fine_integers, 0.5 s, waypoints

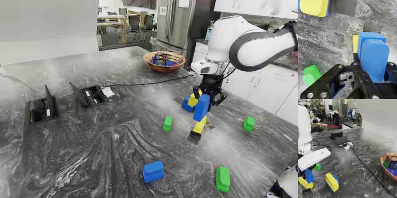R 437 18 112, -6 2 -100, -100 6 6, 32. Camera 385 574 497, 43 -69 -58, -83 -55 4
43652,1765,11219,21300,-22713,-852,3196

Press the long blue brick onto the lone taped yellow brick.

43262,1447,9949,22870,-21670,-24,30
